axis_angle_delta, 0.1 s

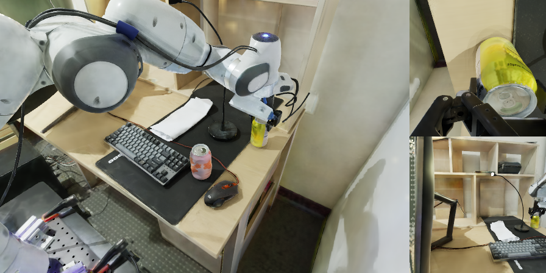R 775 -253 94, 21 -2 -98, 14 99 0, 67. Camera 105 -478 624, 61 44 -65, 58 -81 -1

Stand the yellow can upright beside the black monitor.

position: -0.2 0.1 3.0; rotation: -0.92 0.39 0.01 0.5; gripper: 6.3
